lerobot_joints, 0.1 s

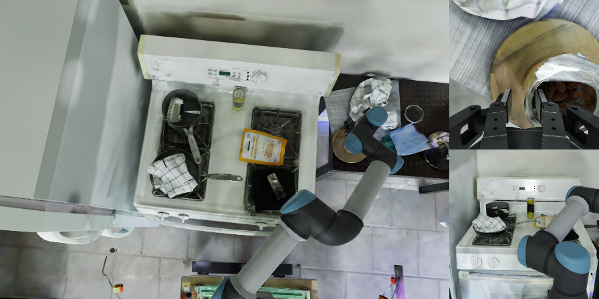R joints -214 -16 34 -107 -90 11, 805 -379 83, -1 0 -100, -71 -70 0, 28. Camera 351 165 1597, 21 2 -98, 10 -99 0
{"j1.pos": -213.8, "j2.pos": -16.3, "j3.pos": 34.0, "j4.pos": -107.1, "j5.pos": -90.0, "j6.pos": 11.4, "grip.pos": 33}

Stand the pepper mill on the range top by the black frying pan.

{"j1.pos": -214.2, "j2.pos": -24.6, "j3.pos": 43.6, "j4.pos": -110.8, "j5.pos": -89.0, "j6.pos": 8.3, "grip.pos": 33}
